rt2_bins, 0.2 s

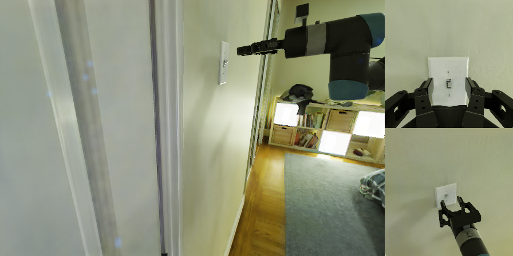R 693 -24 381, 95 29 -15, 29 -96 0, 50. Camera 406 529 347, 62 -71 -33, -75 -66 2

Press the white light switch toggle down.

0 136 130 127 131 118 127 227
